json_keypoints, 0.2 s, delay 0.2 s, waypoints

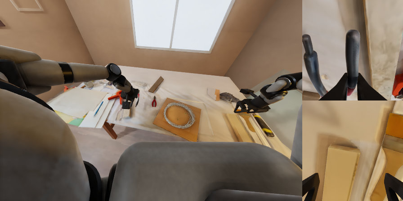R 386 -512 77, 16 0 -99, 0 -100 0, 77. L 483 190 76, 26 -2 -97, 8 100 0, 11. Base. Camera 64 60 502, 70 0 -72, 1 -100 1
{"right": {"points": [367.5, -511.8, 195.9, 386.4, -463.7, 77.3, 386.2, -560.5, 77.5]}, "left": {"points": [451.6, 192.3, 192.0, 484.0, 205.6, 76.2, 481.6, 174.5, 76.1]}, "base": [0.0, 0.0, 0.000]}

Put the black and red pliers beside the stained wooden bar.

{"right": {"points": [367.4, -512.3, 195.2, 386.6, -464.8, 76.4, 386.3, -561.5, 77.0]}, "left": {"points": [480.0, 134.4, 175.9, 512.7, 141.4, 60.3, 510.6, 121.5, 60.2]}, "base": [-0.2, 0.1, -0.001]}
